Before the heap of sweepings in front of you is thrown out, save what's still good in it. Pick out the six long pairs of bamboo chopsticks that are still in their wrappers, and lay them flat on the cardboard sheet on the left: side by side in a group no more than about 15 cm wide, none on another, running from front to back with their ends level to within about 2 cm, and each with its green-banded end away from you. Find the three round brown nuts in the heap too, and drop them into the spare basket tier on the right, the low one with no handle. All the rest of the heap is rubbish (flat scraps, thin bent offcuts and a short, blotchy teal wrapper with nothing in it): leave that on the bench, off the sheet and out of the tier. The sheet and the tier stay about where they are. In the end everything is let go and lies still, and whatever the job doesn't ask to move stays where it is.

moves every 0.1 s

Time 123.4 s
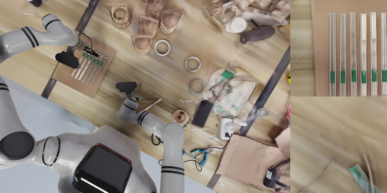C593 R480739235496600505600504502031e524629208 L428713300500600500414499551065e393601273

hold
R500489500
R500478500
R501484502501476498500
R503495502502453497500
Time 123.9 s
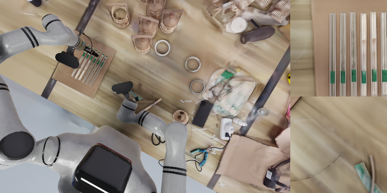C593 R480734234496600504596503528031e526626210 L428713300500600500414499551065e393601273

R501499501503448498500
R501500502503448498500
R500499501502448497500
R500499501503448497500
R508490501501465499500e513496500
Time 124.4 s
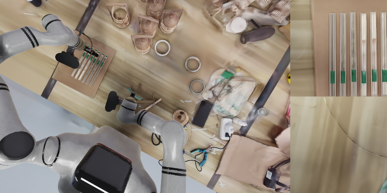C593 R480733234495600504530497595031e525621213 L428713300500600500414499551065e393601273

R516480501499483501500e525494498
R523478503500488500500
R523478502500487500500
R521477502500487501500
R522476503500488501500
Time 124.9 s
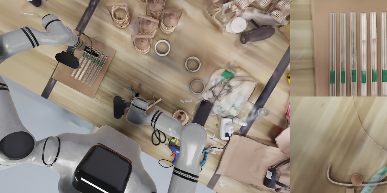C593 R489722234493600502501498600031e537615212 L428713300500600500414499551065e393601273

R514486502500493500500e515495496
R506496502e505503496
hold
hold
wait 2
R488509498500500500506
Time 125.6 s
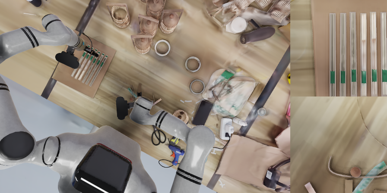C593 R491720234493600502498498600032e539615211 L428713300500600500414499551065e393601273

R477518496500500500506
R472524494
R473525495
R479529496
R484532497
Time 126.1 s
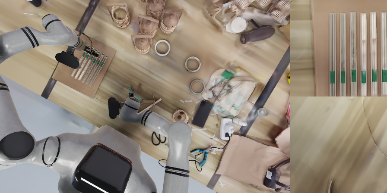C593 R480733233493600502498498600036e528623211 L428713300500600500414499551065e393601273

R492525497
R495516498e492516491
R498509500e497512493
R500505498
R500502499500501500475
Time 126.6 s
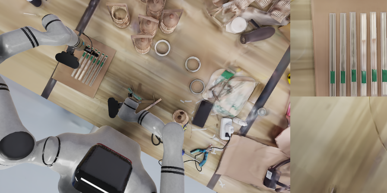C593 R478739232493600502498498600031e524629208 L428713300500600500414499551065e393601273

R501501501500500500475
R500501501500500500485
R500500500500501500490
R500500500500501500490
R500500500500500500490
